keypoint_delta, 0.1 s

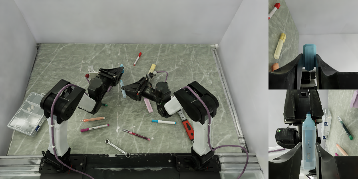R -23 824 508, -88 3 47, 2 100 -3, 23. L -48 814 616, 39 -1 92, 2 -100 -1, 23. Camera 950, 2 85 52, 100 -3 0

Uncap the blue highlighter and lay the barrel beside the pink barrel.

R503505492496529491496482491 L496497503494518502495472502
